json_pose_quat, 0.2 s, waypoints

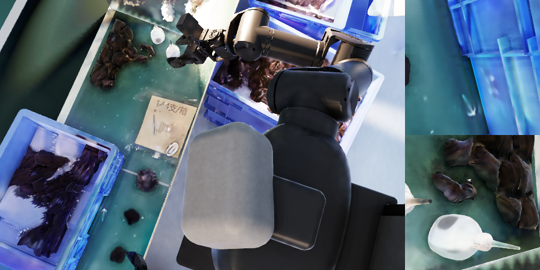R 399 -434 35, 70 -6 -71, -9 -100 -1, 62. L 307 253 75, 64 -26 -72, -37 -93 0, 69. Camera 129 35 1084, 7 -21 -98, -94 -33 0
{"right": {"position": [0.399, -0.434, 0.035], "rotation": [0.014, 0.923, -0.043, 0.383], "gripper": 0.062}, "left": {"position": [0.307, 0.253, 0.075], "rotation": [0.071, 0.910, -0.177, 0.368], "gripper": 0.069}}

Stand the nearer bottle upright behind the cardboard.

{"right": {"position": [0.400, -0.434, 0.036], "rotation": [0.018, 0.923, -0.042, 0.383], "gripper": 0.031}, "left": {"rotation": [0.072, 0.910, -0.177, 0.368]}}
